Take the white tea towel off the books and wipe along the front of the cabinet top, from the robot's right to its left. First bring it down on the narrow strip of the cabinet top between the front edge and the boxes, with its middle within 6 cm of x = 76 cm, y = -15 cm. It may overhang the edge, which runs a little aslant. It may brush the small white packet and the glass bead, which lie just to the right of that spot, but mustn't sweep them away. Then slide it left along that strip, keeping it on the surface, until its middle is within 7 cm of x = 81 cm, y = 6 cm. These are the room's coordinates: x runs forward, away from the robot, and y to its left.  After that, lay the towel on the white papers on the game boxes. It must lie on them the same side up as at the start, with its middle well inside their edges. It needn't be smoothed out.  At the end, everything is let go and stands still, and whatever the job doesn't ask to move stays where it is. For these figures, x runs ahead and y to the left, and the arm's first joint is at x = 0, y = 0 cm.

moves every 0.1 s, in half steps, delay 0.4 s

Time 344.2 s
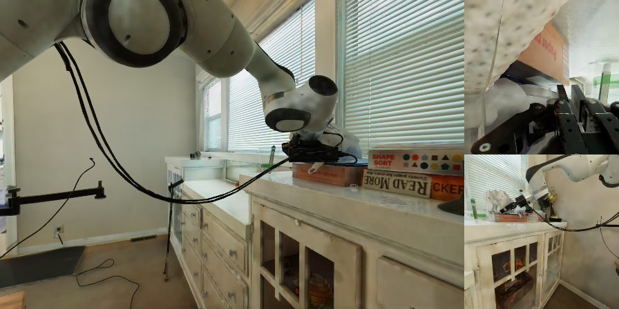C501 R556512455507553585400500508012e456454334

R499454498
R499422498
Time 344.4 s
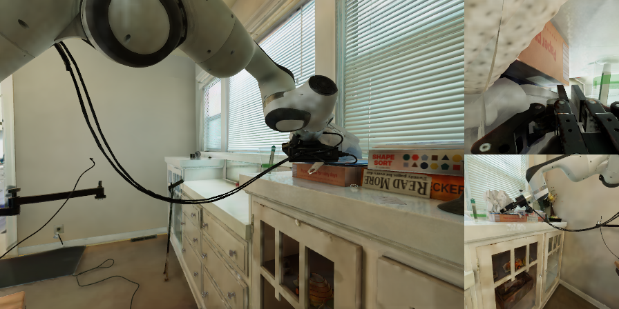C501 R556512455507553584400500508012e456454335

R496398502
R501378493500502500490
R503370483499504498490
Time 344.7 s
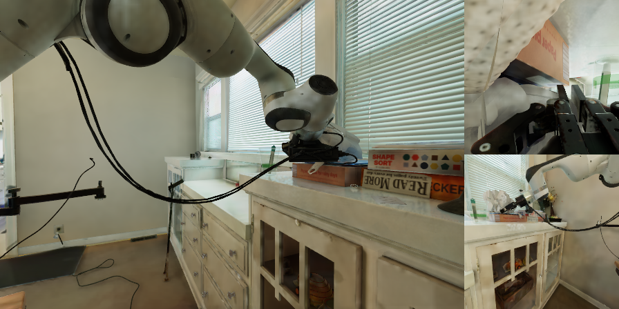C501 R556512455507553584400500508012e456454335

R512364458497510499490
R519362436496516500490
